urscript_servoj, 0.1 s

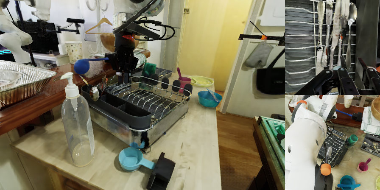R joints 5 31 4 -83 17 108 16, 664 172 187, -14 31 -94, 27 93 26, 21. Camera 391 614 380, 36 -82 -44, -91 -42 4
servoj([0.0819, 0.5389, 0.0748, -1.4445, 0.2996, 1.8870, 0.2853])
rq_move(191)

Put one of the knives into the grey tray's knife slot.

servoj([0.0928, 0.5813, 0.0762, -1.4657, 0.3031, 1.9525, 0.2761])
